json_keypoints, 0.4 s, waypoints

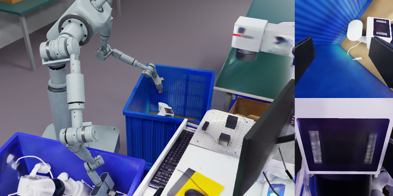R 205 -508 168, 38 -1 -92, -23 -97 -8, 88. L 368 528 292, 13 46 -88, 48 -80 -35, 75. Camera 515 -1621 1666, -9 82 -56, 99 11 0
{"right": {"points": [158.6, -506.2, 278.3, 217.2, -455.2, 172.1, 192.3, -559.8, 162.9]}, "left": {"points": [352.1, 472.7, 397.0, 390.7, 490.1, 275.0, 345.0, 566.7, 308.8]}}

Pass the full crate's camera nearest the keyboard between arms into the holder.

{"right": {"points": [163.9, -510.4, 426.2, 217.9, -470.7, 318.9, 196.5, -547.3, 309.7]}, "left": {"points": [352.3, 472.5, 397.0, 390.9, 490.0, 275.0, 345.2, 566.6, 308.8]}}
